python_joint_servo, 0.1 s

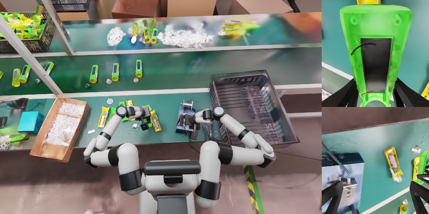R joints -20 72 -28 -129 -40 -49 -48, 346 -107 192, 5 48 -87, 3 87 49, 89. L joints -17 47 -25 -109 -63 -47 -52, 461 123 116, 28 -35 -90, -15 91 -40, 41. Camera -135 36 1303, 48 0 -87, -2 -100 -1
right.servo_j([-0.348, 1.251, -0.485, -2.254, -0.690, -0.859, -0.838])
right.gripper.move(0.089)
left.servo_j([-0.297, 0.819, -0.430, -1.910, -1.094, -0.824, -0.900])
left.gripper.move(0.041)

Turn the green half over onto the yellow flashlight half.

right.servo_j([-0.321, 1.206, -0.465, -2.228, -0.712, -0.872, -0.776])
left.servo_j([-0.277, 0.837, -0.398, -1.919, -1.072, -0.848, -0.818])
left.gripper.move(0.000)
